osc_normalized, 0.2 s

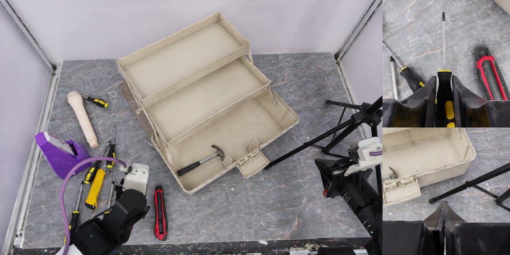R 229 -264 246, 92 22 -31, 24 -97 0, 0. L 213 200 66, 76 -8 -64, -21 -97 -13, 17. Camera 28 37 842, 45 0 -89, -3 -100 -1

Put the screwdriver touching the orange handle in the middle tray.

[0.000, 0.000, 0.000, 0.000, 0.000, 0.000, 1.00, 0.012, -0.035, 0.256, -0.017, -0.001, -0.091, 1.00]
